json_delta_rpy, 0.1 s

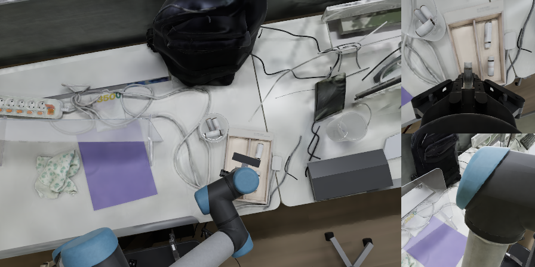R 534 295 103, 0 0 -100, 88 -48 0, 22. Camera 410 351 1370, 2 10 -99, 98 -19 0

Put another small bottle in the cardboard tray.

{"arm": {"position": {"x": 0.5, "y": -2.3, "z": -14.1}, "rotation": {"roll": 0.0, "pitch": 0.0, "yaw": 0.7}, "grip": 0.00}}
